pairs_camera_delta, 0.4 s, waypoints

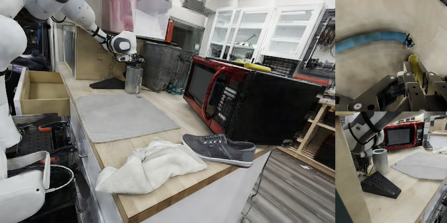R -253 -192 1155, -4 89 46, 95 17 -25, 13. Camera 310, 18 -91 -37

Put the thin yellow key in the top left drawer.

position x=+2 y=-147 z=-67 rotation rx=+11.8 ry=-1.2 rz=+9.5 grip=-13
